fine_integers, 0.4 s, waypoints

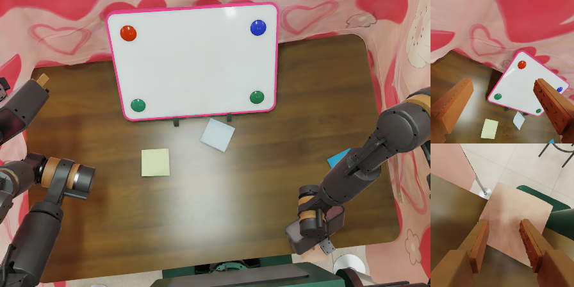R 102 -233 35, -43 -20 -88, -44 90 1, 26. L 480 346 372, 73 -19 -65, 21 -84 49, 53. Camera 199 24 1132, 17 -2 -98, -11 -99 0
10200,-23303,3520,5954,-25848,1422,2633,48030,34597,37176,24867,5632,10387,5274

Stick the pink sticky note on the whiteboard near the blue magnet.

10249,-23322,1600,5944,-25859,1426,2597,48031,34591,37175,24870,5630,10384,5198
